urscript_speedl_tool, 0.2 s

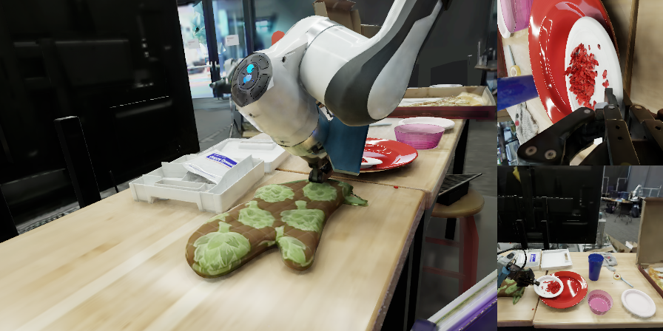R 163 229 633, 49 59 64, -35 80 -48, 8. Camera 270, -3 32 95, 100 9 0

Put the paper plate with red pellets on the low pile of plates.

speedl(in_tool([-0.053, -0.138, -0.043, -0.06, 0.05, 0.02]), a=5)
rq_move(254)
